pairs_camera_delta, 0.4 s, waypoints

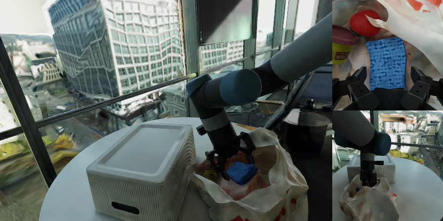R 218 180 530, 45 89 12, 88 -46 10, 79. Camera 491, -11 -93 -34

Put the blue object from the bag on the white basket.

rotation rx=+0.6 ry=-0.1 rz=+0.2 grip=-57
